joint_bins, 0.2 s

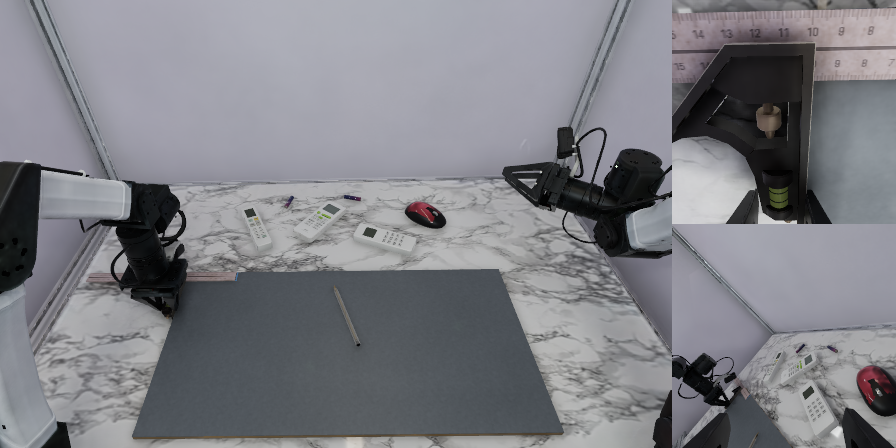R joints -6 107 49 59 -59 41, 452 -302 211, 61 79 0, 60 -46 -65, 67. L joints -9 112 71 -51 0 -7, 337 346 23, -1 0 -100, -3 -100 0, 26. Camera -186 36 656, 76 -2 -65, -3 -100 -1

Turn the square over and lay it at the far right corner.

128 128 128 128 128 128 182 130 125 131 122 129 130 0
